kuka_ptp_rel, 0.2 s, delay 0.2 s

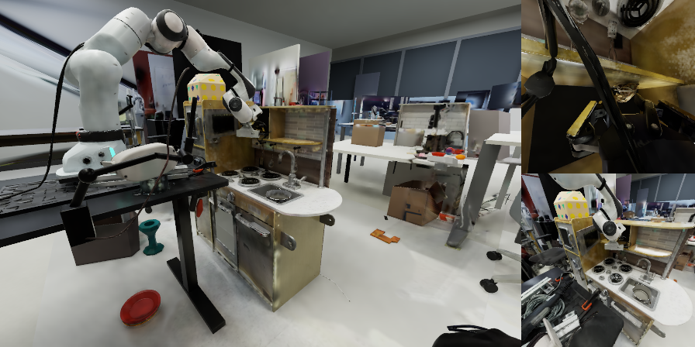R joints 18 44 -18 -98 132 141 -139, 790 101 277, 77 46 -45, -51 86 0, 62. Camera -49 -955 404, 60 74 -29, 78 -63 0

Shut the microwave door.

PTP_REL {A1 -0.07, A2 -0.57, A3 -0.02, A4 -0.73, A5 -0.02, A6 -0.17, A7 -0.24}
GRIP(61.3)
